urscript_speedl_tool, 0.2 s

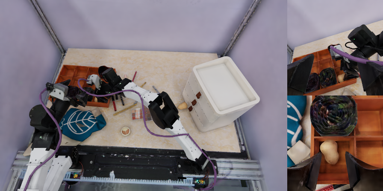R -253 840 474, -82 57 7, 10 2 99, 50. L -283 602 392, 36 -11 92, 93 15 -35, 89. Camera 894, 1 87 50, 100 -1 0

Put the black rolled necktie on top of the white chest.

speedl(in_tool([0.135, 0.059, -0.167, -0.14, 0.64, 0.11]), a=5) # right
rq_move(114) # right
speedl(in_tool([0.000, 0.000, 0.000, 0.00, 0.00, 0.00]), a=5) # left
rq_move(2) # left
